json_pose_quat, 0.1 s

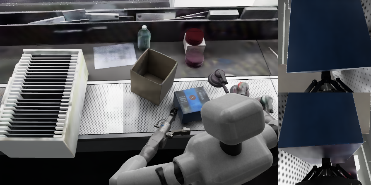R 396 -257 62, 72 67 -15, 20 0 98, 0. L 421 -60 63, 62 -77 -15, -21 3 -98, 0. Camera -171 402 1333, 51 -19 -84, -35 -94 0
{"right": {"position": [0.396, -0.257, 0.062], "rotation": [0.219, 0.350, 0.673, 0.614], "gripper": 0.000}, "left": {"position": [0.421, -0.060, 0.063], "rotation": [0.173, -0.304, 0.696, -0.627], "gripper": 0.000}}

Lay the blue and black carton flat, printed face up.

{"right": {"position": [0.384, -0.247, 0.054], "rotation": [0.211, 0.348, 0.671, 0.620]}, "left": {"position": [0.403, -0.073, 0.058], "rotation": [0.157, -0.297, 0.697, -0.634]}}
